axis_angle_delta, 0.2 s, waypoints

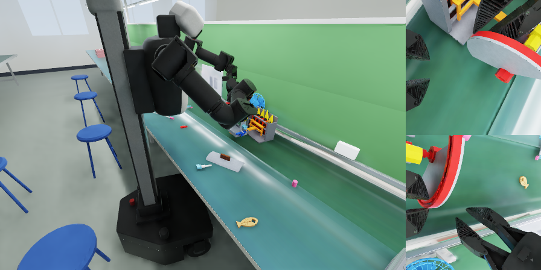R 456 138 156, 20 72 -66, 89 16 44, 11. L 477 237 139, -1 -26 -97, -71 68 -18, 25. Camera -78 -940 647, 23 83 -51, 96 -27 0

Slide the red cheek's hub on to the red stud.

right position: 0.1 -0.3 0.0; gripper: 0.0
left position: 0.0 0.0 0.0; gripper: 2.4
